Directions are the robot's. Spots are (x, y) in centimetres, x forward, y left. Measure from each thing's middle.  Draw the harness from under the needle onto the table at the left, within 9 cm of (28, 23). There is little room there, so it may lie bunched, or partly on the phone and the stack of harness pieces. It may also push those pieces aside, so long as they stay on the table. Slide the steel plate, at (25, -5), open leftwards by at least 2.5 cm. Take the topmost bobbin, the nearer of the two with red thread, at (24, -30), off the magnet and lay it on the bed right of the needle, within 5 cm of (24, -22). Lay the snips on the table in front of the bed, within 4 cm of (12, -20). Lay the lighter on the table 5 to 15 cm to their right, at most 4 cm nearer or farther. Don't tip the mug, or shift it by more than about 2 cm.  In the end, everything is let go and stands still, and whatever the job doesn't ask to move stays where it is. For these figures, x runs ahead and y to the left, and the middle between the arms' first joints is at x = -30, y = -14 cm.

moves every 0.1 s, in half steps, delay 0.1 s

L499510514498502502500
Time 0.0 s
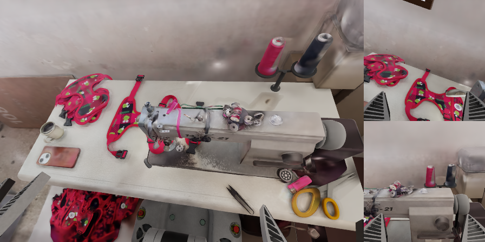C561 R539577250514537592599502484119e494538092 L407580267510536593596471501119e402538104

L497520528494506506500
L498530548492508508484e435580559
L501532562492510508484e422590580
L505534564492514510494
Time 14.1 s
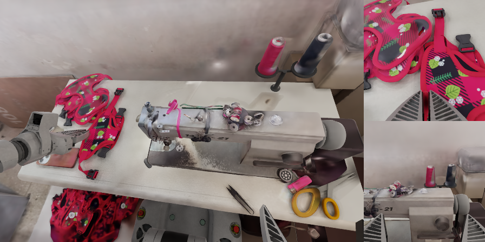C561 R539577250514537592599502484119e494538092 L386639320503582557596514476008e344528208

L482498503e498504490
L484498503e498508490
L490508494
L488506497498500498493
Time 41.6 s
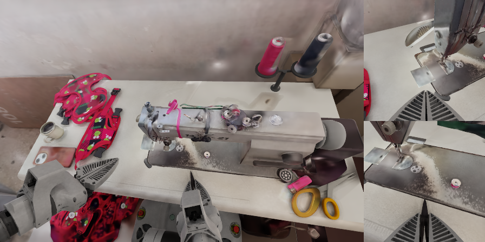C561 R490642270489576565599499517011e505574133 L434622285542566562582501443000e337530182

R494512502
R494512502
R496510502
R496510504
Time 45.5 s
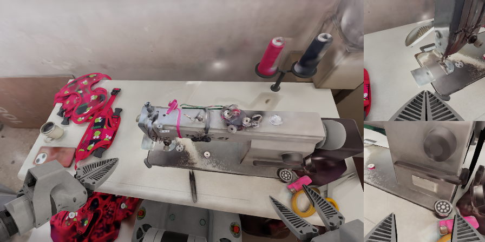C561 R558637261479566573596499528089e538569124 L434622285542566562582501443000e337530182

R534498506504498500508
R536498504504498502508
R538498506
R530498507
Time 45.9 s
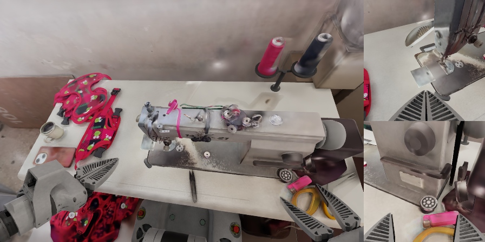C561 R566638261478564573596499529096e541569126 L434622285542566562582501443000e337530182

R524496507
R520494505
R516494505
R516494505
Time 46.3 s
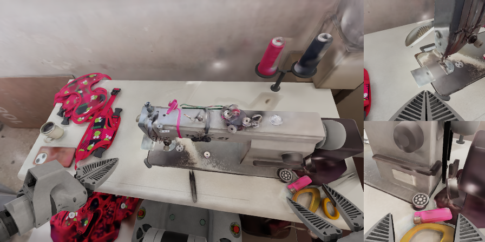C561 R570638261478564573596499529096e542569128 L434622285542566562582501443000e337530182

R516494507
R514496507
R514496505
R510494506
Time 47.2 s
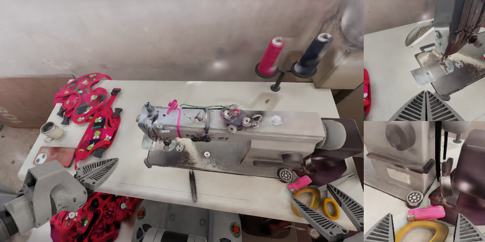C561 R573639262478564574596499529096e544569129 L434622285542566562582501443000e337530182

R502496504
hold
hold
hold
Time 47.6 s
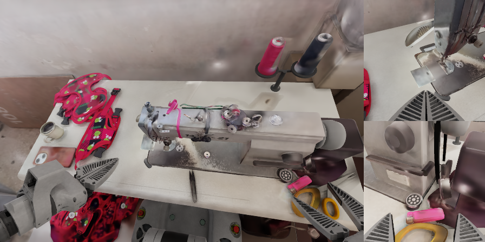C561 R573638262478564574596499529096e544569130 L434622285542566562582501443000e337530182

hold
R500506504502500500500
R498510508
R493518514500498500500
R491524518
R495520518
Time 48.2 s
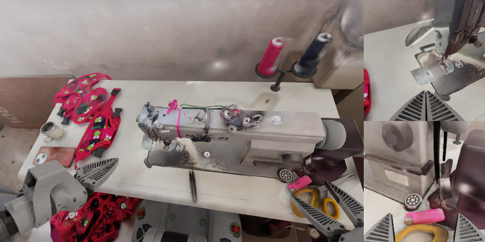C561 R572641264478563574596500529096e544570132 L434622285542566562582501443000e337530182

R499512512500498500500
R498510510
R494512508
R492512508
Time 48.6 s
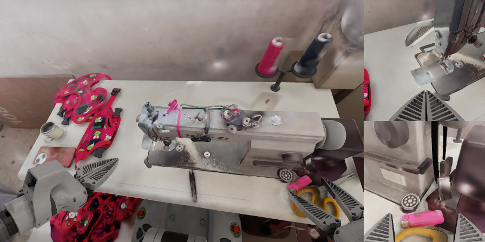C561 R573642266477563574596500529096e544570134 L434622285542566562582501443000e337530182

R494512508
R496508506
R496510504
R494512506
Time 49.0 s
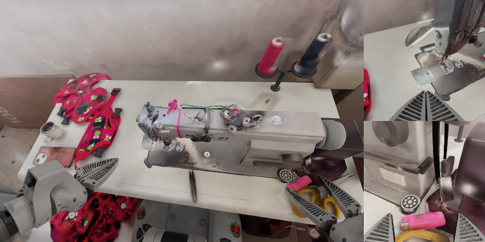C561 R572644268477563574595500530096e544571136 L434622285542566562582501443000e337530182

R494510506
R496506504
R496506500
R496506498
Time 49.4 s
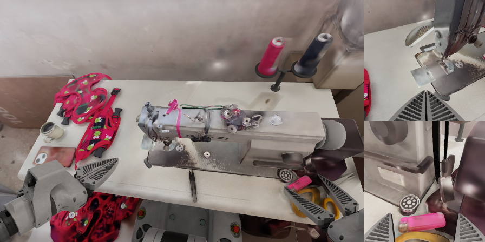C561 R572645269477563574595500530096e544571137 L434622285542566562582501443000e337530182

R496504498
R496506498
R496504498
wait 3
R500500500500498500464
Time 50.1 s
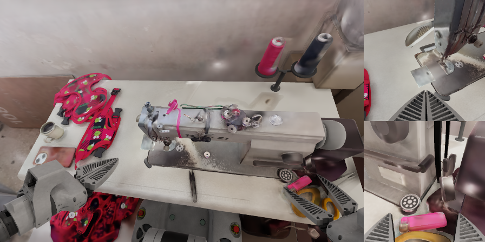C561 R572645269477563574595500530096e544571137 L434622285542566562582501443000e337530182

R500500500500498500464
R500500500500500500483
R500500500500500500490
R500500500500500500490
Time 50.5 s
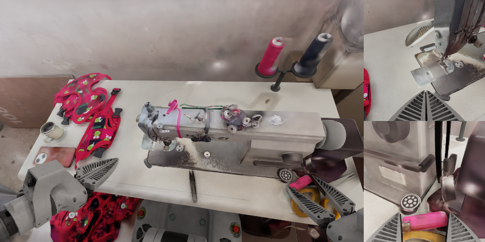C561 R572645269477563574595499530071e544571136 L434622285542566562582501443000e337530182

R500500500500500500490
R500492500
R500484498
R481462481
R464444466
R440462469
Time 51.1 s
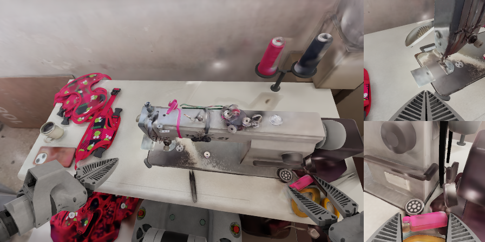C561 R569640267477563574595499531071e543570133 L434622285542566562582501443000e337530182

R431486479
R427496487
R430498493
R430500497
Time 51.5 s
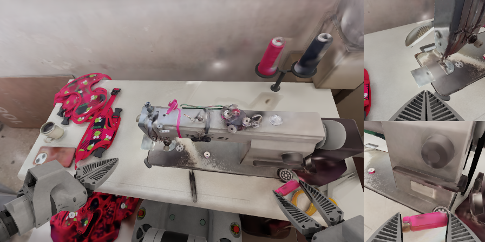C561 R554636264477563574595499531071e537569125 L434622285542566562582501443000e337530182

R430502499
R430502501
R430502501
R432502501
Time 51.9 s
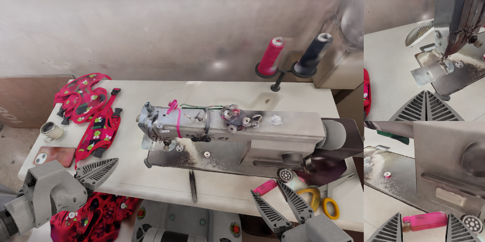C561 R539636265477563574595499531071e531569122 L434622285542566562582501443000e337530182

R432502501
R430500501
R432500501
R442510501
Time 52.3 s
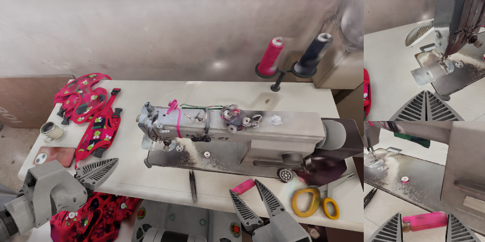C561 R524636266476563574595499531071e525569120 L434622285542566562582501443000e337530182

R454518500
R462518502
R474512503
R484512505
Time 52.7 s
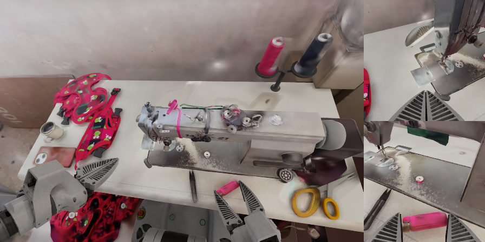C561 R515640265476564574595500531071e521570120 L434622285542566562582501443000e337530182

R490514506
R492514506
R494510506
R494508504
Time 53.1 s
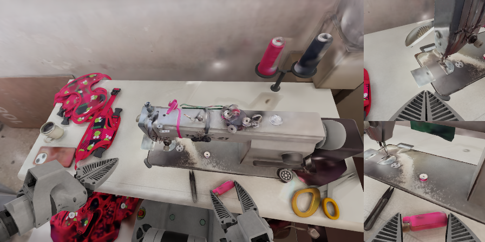C561 R514643266477564574595500531070e520570120 L434622285542566562582501443000e337530182

R494508504
R496508504
R496508504
R496504504
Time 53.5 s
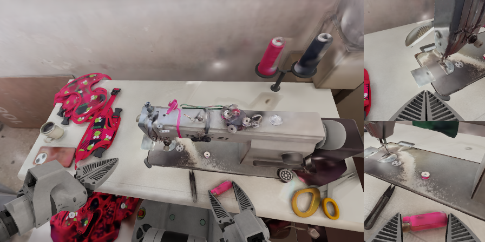C561 R512645266477564574595500531070e520570121 L434622285542566562582501443000e337530182

R498500504
R502498504
R502498504
R502498504
hold
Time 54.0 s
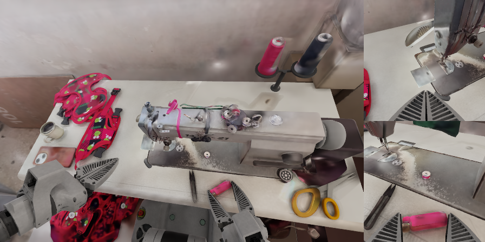C561 R512645266477563574595500531070e519570121 L434622285542566562582501443000e337530182

hold
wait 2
R500500500500500500517
R500500500500500500517
R500500500500500500513
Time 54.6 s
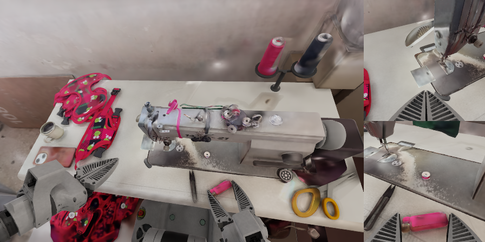C561 R512645266477563574595500531079e519570121 L434622285542566562582501443000e337530182

hold
hold
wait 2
R502486498
R502472494
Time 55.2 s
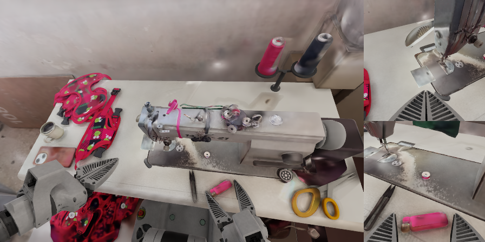C561 R512644267477563574595499531086e520570120 L434622285542566562582501443000e337530182

R511446483
R517430473
R533430470
R545438468
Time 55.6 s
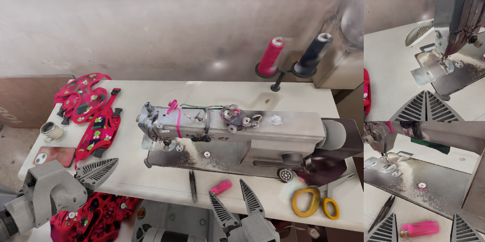C561 R517630264477562575595499530086e522568117 L434622285542566562582501443000e337530182

R551442468
R551444468
R527470477
R503494488
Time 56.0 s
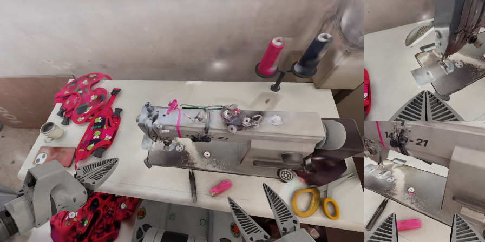C561 R527620260477563575595499530086e525566115 L434622285542566562582501443000e337530182

R494504492
R496502494
R496502494
R496502494
R498502494
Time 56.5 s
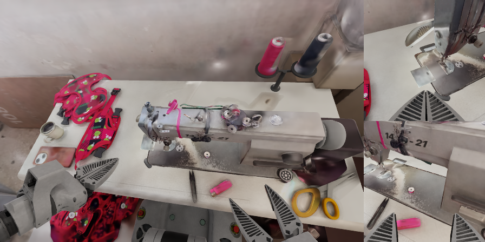C561 R527620259477563574595499530086e526566114 L434622285542566562582501443000e337530182

hold
hold
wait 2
L500500500500500500540
L500500500500500500540
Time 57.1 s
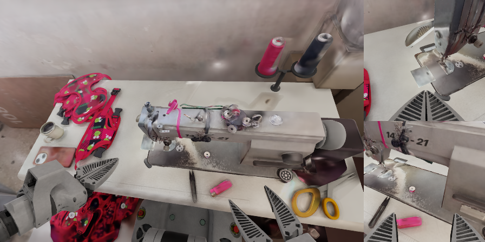C561 R527620259477563574595499530086e526565114 L434622285542566562582501443006e337530182

L500500500500500500535
L500500500500500500513
L500500500500500500506
hold
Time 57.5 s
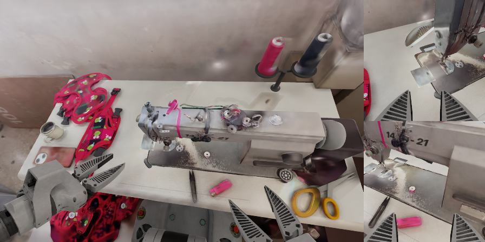C561 R527620259477563574595499530086e526565114 L434622285542566562582501443046e337530182

hold
hold
hold
hold
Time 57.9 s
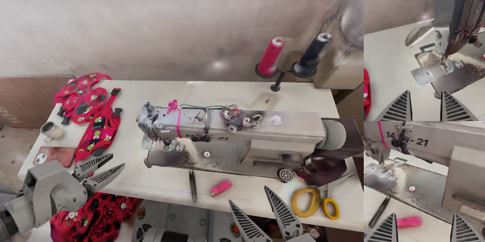C561 R527620259477563574595499530086e526565114 L434622285542566562582501443047e337530182

hold
hold
hold
hold
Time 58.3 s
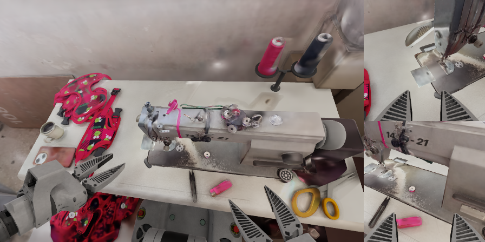C561 R527620259477563574595499530086e526565114 L434622285542566562582501443047e337530182

hold
hold
hold
hold
